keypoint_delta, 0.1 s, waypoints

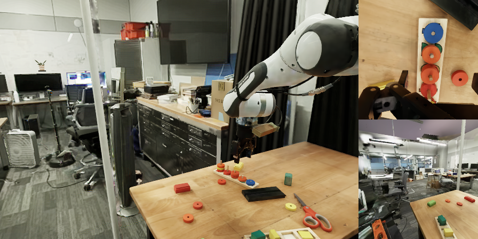R 271 407 898, -2 100 2, -76 0 -65, 81. Camera 515, 0 24 97, 100 1 0

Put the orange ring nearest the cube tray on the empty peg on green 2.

R501505499511499498504500492
